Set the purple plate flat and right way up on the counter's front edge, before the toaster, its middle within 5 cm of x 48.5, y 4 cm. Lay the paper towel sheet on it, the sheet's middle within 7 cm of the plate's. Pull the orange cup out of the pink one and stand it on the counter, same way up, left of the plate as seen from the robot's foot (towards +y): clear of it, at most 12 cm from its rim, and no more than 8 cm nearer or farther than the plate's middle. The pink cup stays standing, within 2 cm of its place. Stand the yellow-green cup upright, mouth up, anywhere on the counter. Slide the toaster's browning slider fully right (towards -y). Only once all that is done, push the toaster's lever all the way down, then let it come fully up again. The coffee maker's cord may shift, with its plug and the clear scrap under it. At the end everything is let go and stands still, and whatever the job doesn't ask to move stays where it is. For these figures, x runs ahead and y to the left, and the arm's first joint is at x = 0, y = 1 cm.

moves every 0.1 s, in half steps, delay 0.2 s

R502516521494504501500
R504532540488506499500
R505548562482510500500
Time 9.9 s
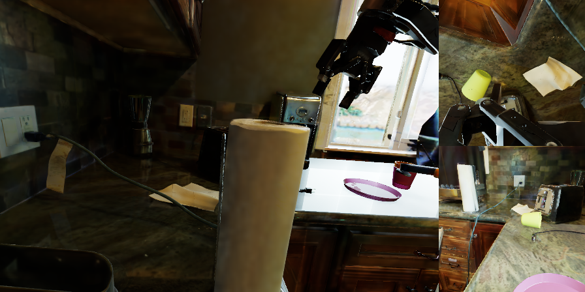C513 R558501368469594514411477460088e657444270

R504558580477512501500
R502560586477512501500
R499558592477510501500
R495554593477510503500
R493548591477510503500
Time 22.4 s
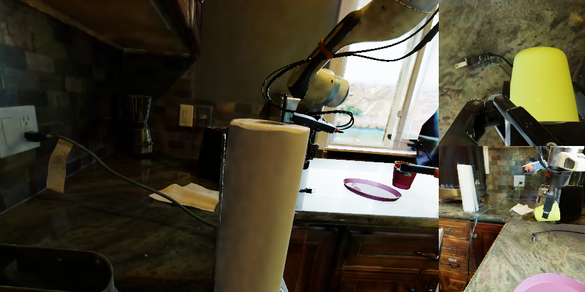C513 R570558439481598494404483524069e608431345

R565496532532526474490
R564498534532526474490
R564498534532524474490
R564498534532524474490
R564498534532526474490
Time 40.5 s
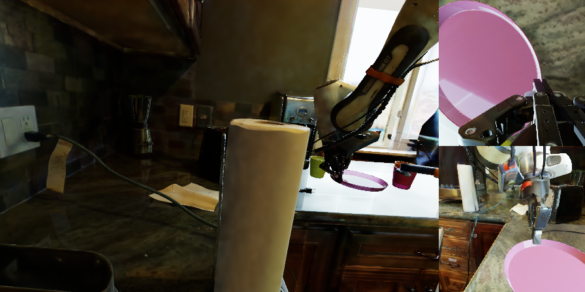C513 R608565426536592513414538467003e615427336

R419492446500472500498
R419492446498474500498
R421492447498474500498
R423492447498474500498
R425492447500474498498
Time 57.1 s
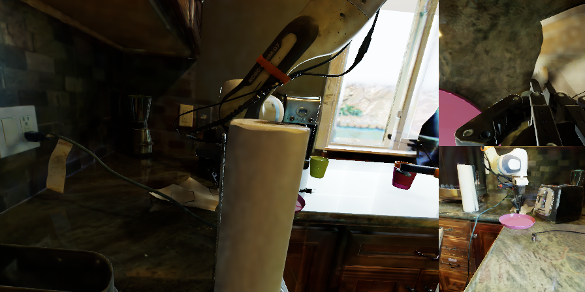C513 R508577401498600501410498543009e581440337

R512512490497500495492
R512512490497500495492
R512512490497500495492
R512512490497500495492
R512512490497500495492
R515492489497500495492
R517472487497500495492
R524436485497500495492
R528402481497500495492
R533372478497500495492
R539354478497500493492
R539384478499500494492
R537422479499502494492
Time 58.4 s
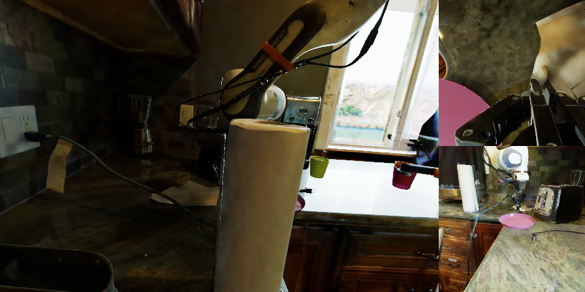C513 R508566400498600500409498542009e585437336

R533458480500502492492
R533482480500502490492
R530490482502502490492
R528488483502504492492
R521484486501504494492
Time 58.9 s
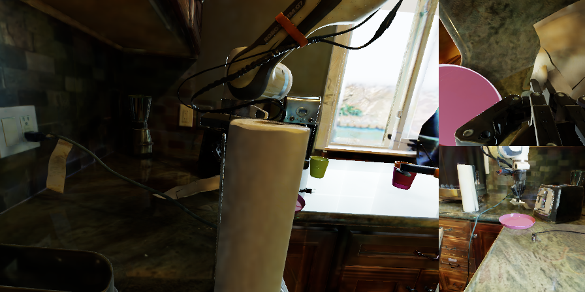C513 R510558399498600499409498541009e591433333

R517482489
R509484494
R505492497
hold
R500504502
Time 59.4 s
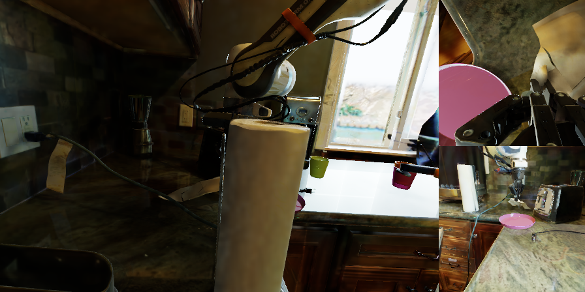C513 R513556397501600500410501543009e593432332

R497506504
R495504503
R495504503
R495504503
R495504503
R495504505
R495504505
R495504505
R495504505
R495502505
R495500505
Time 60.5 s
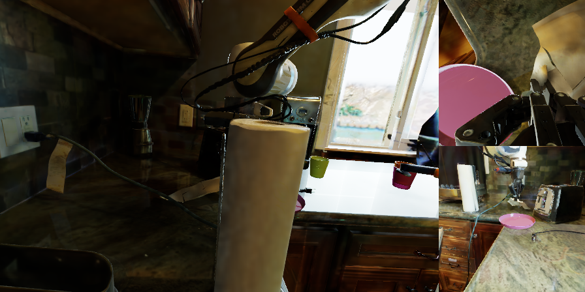C513 R514556397501600500410501543009e593431331

R493500505
R493498505
R495500503
hold
hold
hold
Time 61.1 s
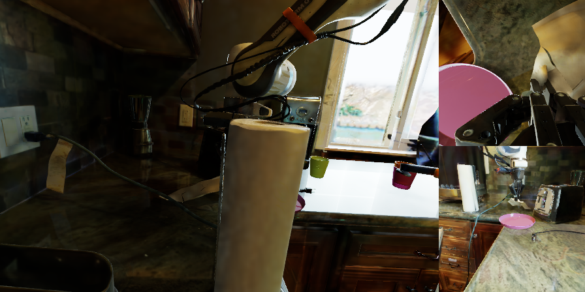C513 R513556398501600500410501543009e593432331

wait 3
R513486499500490500492
R523474497500480500492
R544454495500466500492
R563434491498456500492
R581422484498448500492
R595414477496446499492
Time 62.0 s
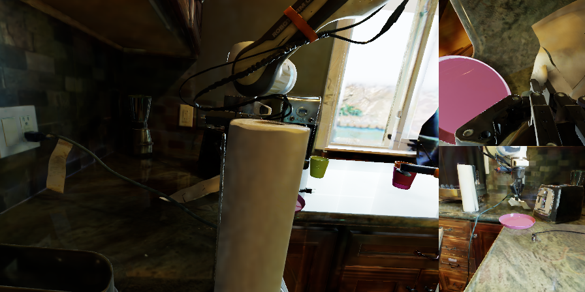C513 R514553399500600502405500531009e596430331

R609418478496444499492
R617424480494444499492
R622446493496452499492
R624466504496460499492
R621482509496466497492
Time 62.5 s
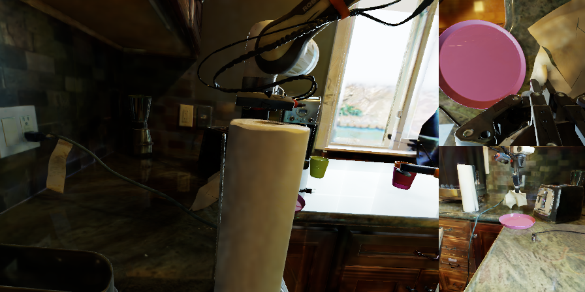C513 R528540401500600502400500499009e609426327

R616502514495472497492
R608516519495478497492
R598522519496484499492
R590538521498488500492
R581548521500488502492
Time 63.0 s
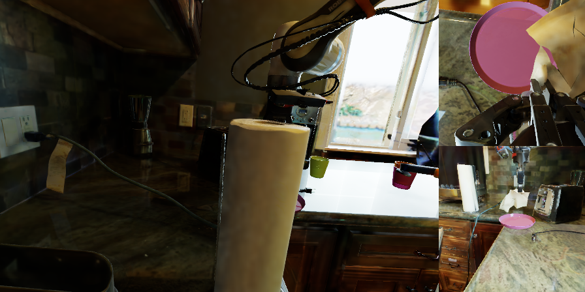C513 R546540407501600501401501485009e617424326

R568548516500490502492
R560560517500492502492
R554572517
R542566513
R538572512
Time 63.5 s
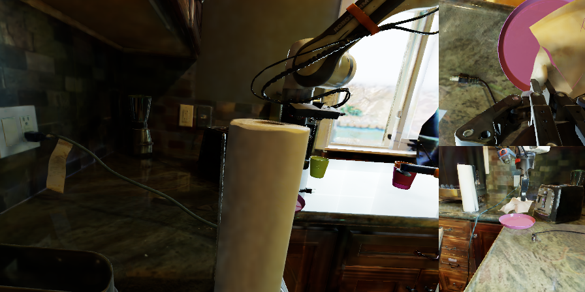C513 R558549413501600501402501481009e617425328

R534568511
R532564511
R525548505
R522540505
R520534502
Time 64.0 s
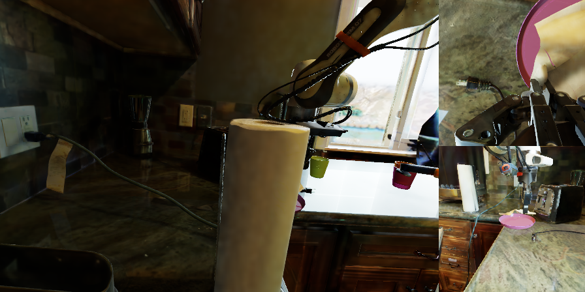C513 R564561416502600501402502480009e612426332

R518530502
R518528500
R518526500
R516524499
R516522499
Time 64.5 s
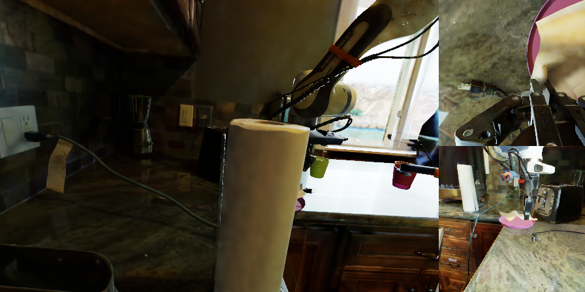C513 R566566418502600501402502480009e608428335

R515520497
R515518497
R511514494
R509508494
R508506493
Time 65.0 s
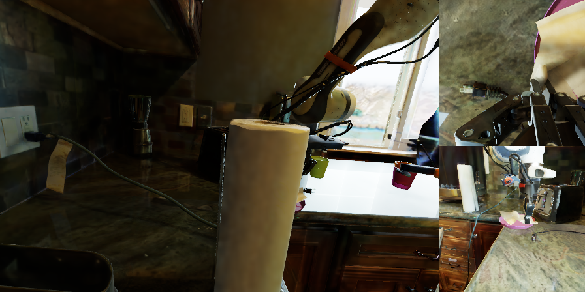C513 R568569419502600501402502480009e606429337

R508502493
R508502493
R508502493
R506502493
R504500493
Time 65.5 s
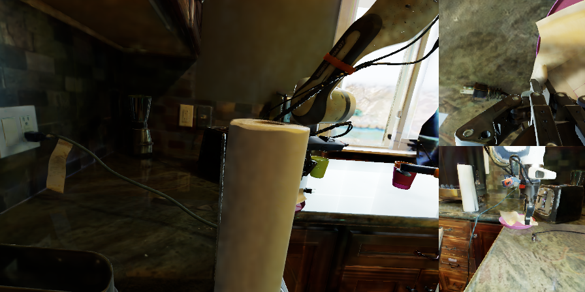C513 R568570419502600501402502480009e606429337

R501498494
R499496494
R497494495
R497494495
R496494497
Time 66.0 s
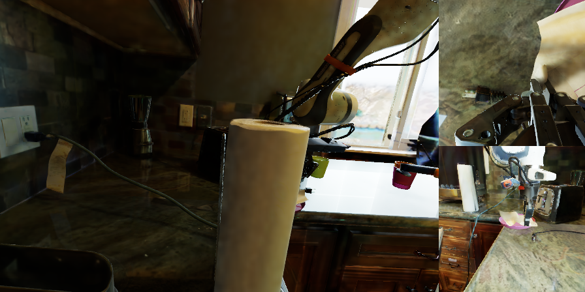C513 R569570418501600500402501480009e606429337

R498496498
R498498498
hold
hold
hold
hold
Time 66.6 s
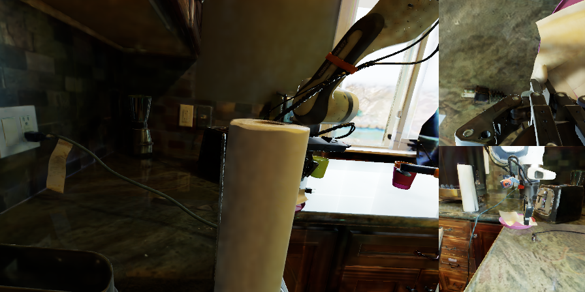C513 R569570418500600500402500479009e607429336

hold
R502500500500500500540
R502500500500500500540
R500498500500500500540
R500498500500500500540
R500476500500500500540
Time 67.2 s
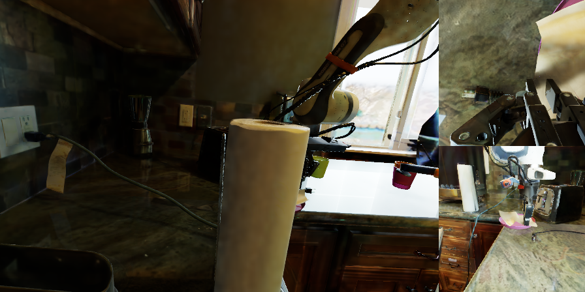C513 R569570418500600500402500480027e607428336

R500456500500500500540
R490426498502492500540
R485404495502486500535
R471412494505474503526
R458428493509466506517
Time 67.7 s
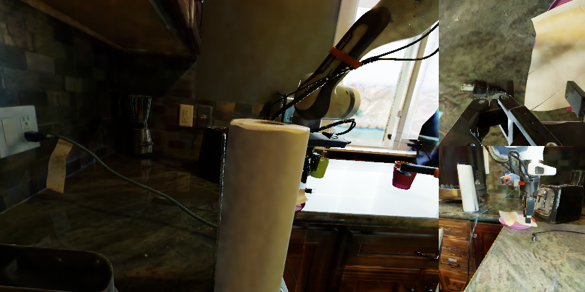C513 R567563418498600502403498476071e611427334

R451450492513456507509
R447468489513452505500
R443476488515450505500
R440478492517450508500
R438478493516450510500
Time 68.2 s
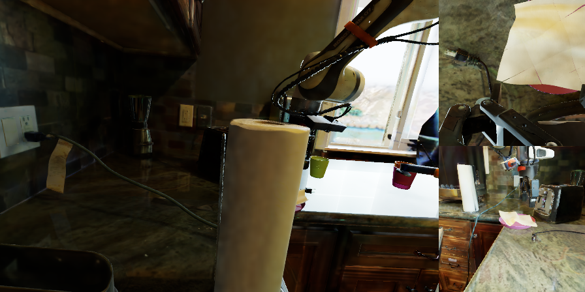C513 R557552417490599507412495453088e617425328

R436476493516452512500
R434476492514452513500
R435476490514452513500
R434478492516452513500
R436478495517452516500
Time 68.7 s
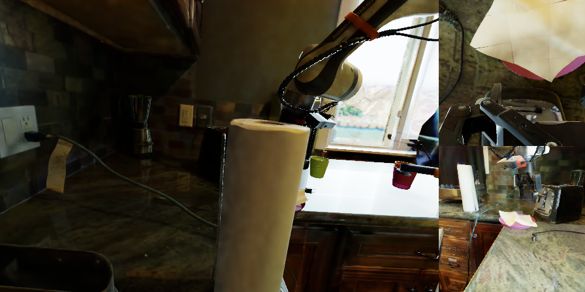C513 R546547416480597512431495428088e618424327

R441486498520456521500
R447492501524460523500
R462504506526470530500
R476512507524478530500
R488518510522486523500
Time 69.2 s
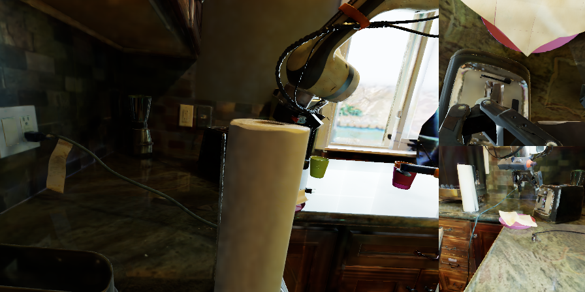C513 R535544416462591516453496412088e617424326

R497522514520492521500
R499522516518496514500
R500524520517498516500
R497522526517500516500
R495518532517502516500
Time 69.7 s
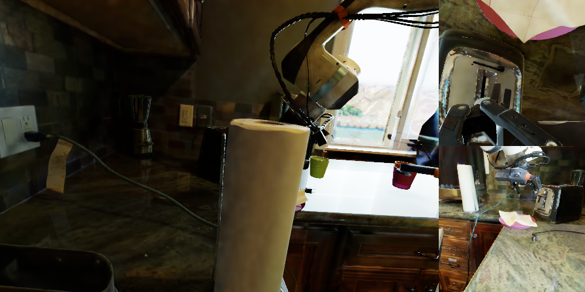C513 R535547415446581522458497409088e616425327

R493516533515502515500
R489514532513502515500
R489514532513502515500
R491514533513502515500
R491510533510500510500
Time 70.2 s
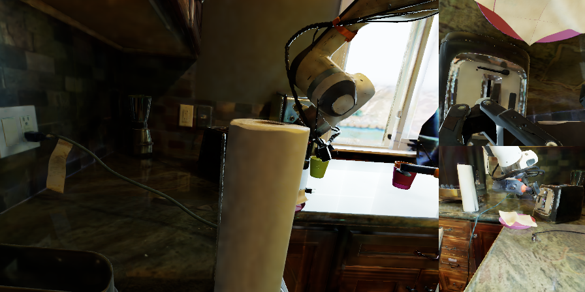C513 R537550416438573529456498410088e614425328

R493506531509500506500
R492502529505500503500
R489500524
R489500524
R491500525
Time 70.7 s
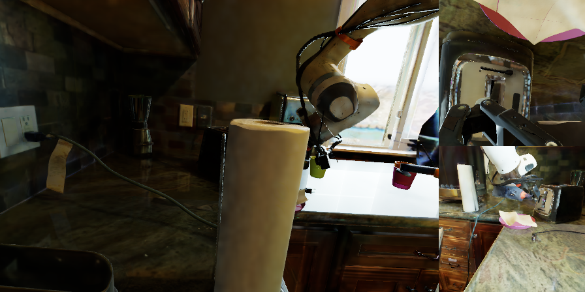C513 R537552417435569532455499411088e612426329

R492502521
R495502515
R494504507
R496502501
hold
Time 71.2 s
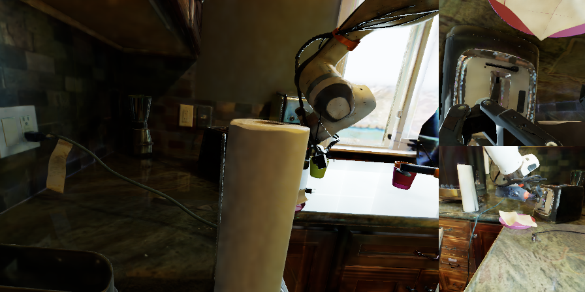C513 R536552420435568533455500411088e610426330

R499498496
R499498496
R501498496
R501498496
R503498496
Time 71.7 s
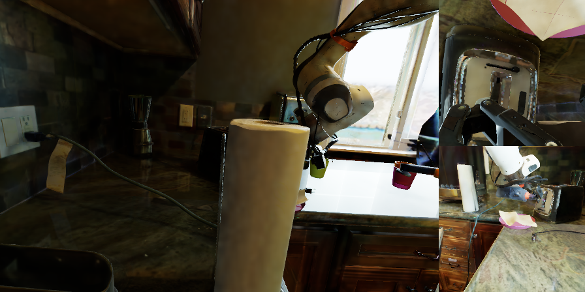C513 R536552420435568533455500411088e609426330

R503498496
R503498496
R501498496
R501498496
R501498496
R501498496
R501498496
R501498496
R501498496
R503498496
R503498496
R503500496
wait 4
